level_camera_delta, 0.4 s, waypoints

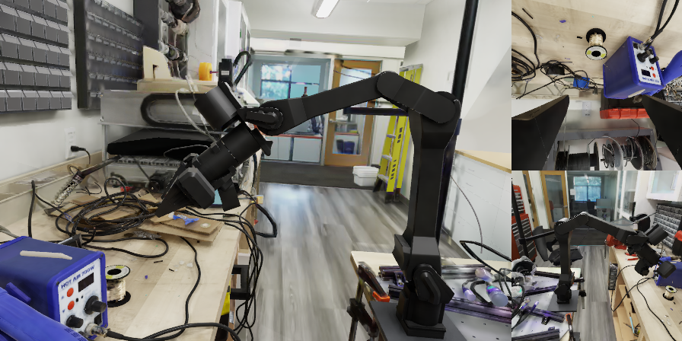R -148 189 573, -75 65 -13, 16 -1 -99, 86. Camera 381, 1 21 98, 100 -6 0

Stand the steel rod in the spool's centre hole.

done
